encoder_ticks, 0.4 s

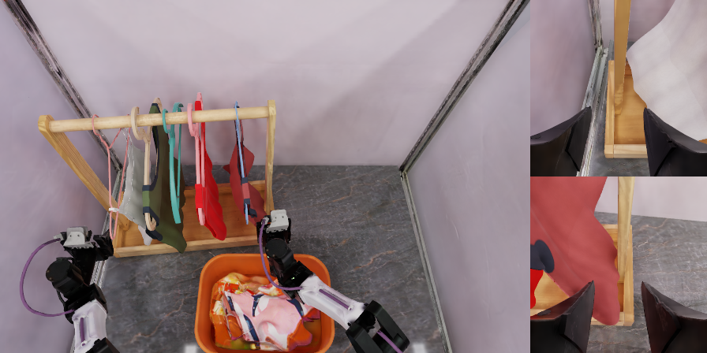R joints 42 103 64 27 36 6, 434 -24 195, 97 13 -18, 13 -99 1, 48. L joints 38 81 42 31 34 4, 384 491 213, 99 7 -13, 7 -100 1, 54. Camera -4 6 1178, 52 -1 -85, 0 -100 1
2529,3222,2774,2351,2455,2111,48,2485,2969,2524,2403,2437,2097,54

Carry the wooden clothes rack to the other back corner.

2519,3217,2774,2375,2466,2096,49,2485,2969,2524,2403,2437,2097,53
